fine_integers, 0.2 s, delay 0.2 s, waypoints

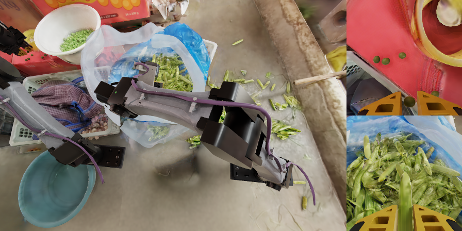R 281 94 280, 79 -21 -58, -21 -98 6, 11. L 409 693 281, 21 28 -94, 80 -60 0, 10. Camera 25 -16 737, 28 7 -96, 9 -99 -5
28113,9358,28047,26554,-2437,13491,1072,40918,69257,28077,-26270,-13195,-4765,1041

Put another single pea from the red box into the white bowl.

28221,-2487,31622,27451,-3130,12561,852,39459,65207,35892,-26217,-13177,-4920,876
